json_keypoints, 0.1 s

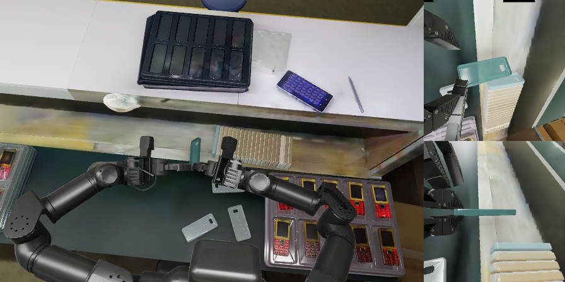R 451 110 89, 29 57 -77, 3 -81 -59, 11. L 443 164 104, 33 -58 -75, -15 -81 56, 87. Camera 59 33 1245, 41 2 -91, 10 -99 2
{"right": {"points": [416.5, 42.0, 181.6, 450.3, 123.2, 98.4, 451.3, 97.7, 79.9]}, "left": {"points": [403.5, 232.9, 193.6, 435.3, 120.3, 134.1, 451.7, 206.9, 74.3]}}

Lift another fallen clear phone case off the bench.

{"right": {"points": [432.3, 50.9, 191.5, 470.3, 110.9, 94.3, 470.5, 93.0, 85.4]}, "left": {"points": [353.1, 204.4, 191.4, 366.3, 94.6, 120.0, 402.8, 184.1, 71.3]}}
